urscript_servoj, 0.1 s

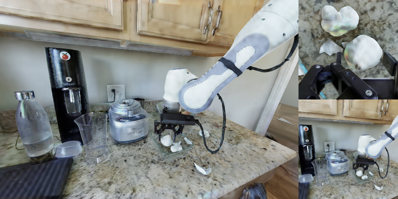R joints 19 42 13 -102 -14 145 62, 567 339 31, 1 0 -100, 39 92 0, 69. Camera 187 621 389, 86 -39 -31, -40 -92 5
servoj([0.3326, 0.7309, 0.2210, -1.7734, -0.2361, 2.5371, 1.0771])
rq_move(53)

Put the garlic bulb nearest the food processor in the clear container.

servoj([0.3018, 0.5994, 0.2529, -1.8163, -0.1971, 2.4376, 1.0541])
rq_move(55)
